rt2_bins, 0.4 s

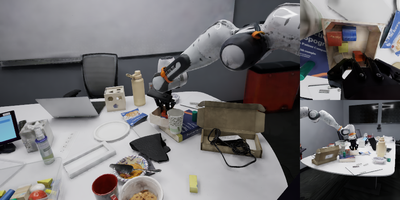R 805 1 78, 16 -3 -99, 92 37 14, 32. Camera 21 593 607, 77 -49 -41, -56 -82 -8

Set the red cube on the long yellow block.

0 124 128 149 128 128 128 254
